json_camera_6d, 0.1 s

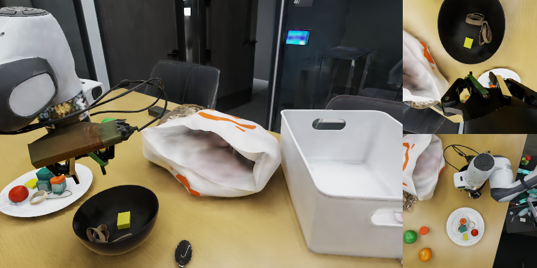R -249 89 576, -2 74 67, -89 30 -35, 50. Camera 447, -3 -89 -45
{"arm": {"position": [-0.249, 0.089, 0.576], "rotation": [0.461, 0.599, -0.655, -0.887, 0.297, -0.352], "gripper": 0.050}}

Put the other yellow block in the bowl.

{"arm": {"position": [-0.282, 0.083, 0.592], "rotation": [0.541, 0.516, -0.664, -0.841, 0.336, -0.425], "gripper": 0.050}}
